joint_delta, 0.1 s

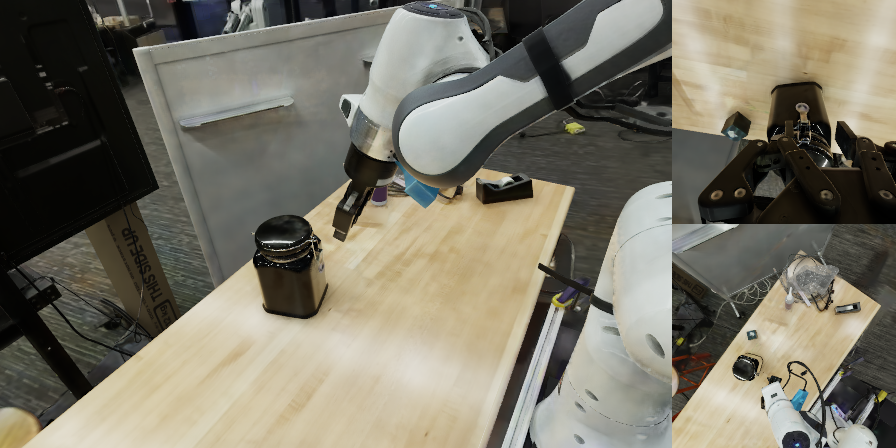R joints 3 -36 -8 -165 -4 150 -11, 412 -19 217, 35 2 -94, -16 99 -4, 44. Camera 112 421 599, 48 -66 -58, -83 -55 -6

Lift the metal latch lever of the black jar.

R512467452454520555453499
